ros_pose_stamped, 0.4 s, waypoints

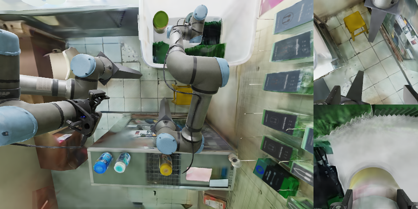R 667 83 145, 4 3 -100, -52 85 0, 65. L -20 62 744, 6 -20 -98, -96 -29 0, 87. Camera 242 -41 1257, -18 -10 -98, 70 -71 -6
right_pose: {position: {x: 0.6672, y: 0.0827, z: 0.1447}, orientation: {x: -0.270, y: 0.963, z: 0.008, w: 0.021}}
right_gripper: {position: 0.0645}
left_pose: {position: {x: -0.0201, y: 0.0621, z: 0.7445}, orientation: {x: 0.799, y: -0.593, z: 0.082, w: 0.061}}
left_gripper: {position: 0.0867}

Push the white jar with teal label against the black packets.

right_pose: {position: {x: 0.6793, y: 0.0887, z: 0.1441}, orientation: {x: -0.270, y: 0.963, z: 0.008, w: 0.021}}
right_gripper: {position: 0.0637}
left_pose: {position: {x: -0.0201, y: 0.0621, z: 0.7444}, orientation: {x: 0.799, y: -0.592, z: 0.081, w: 0.062}}
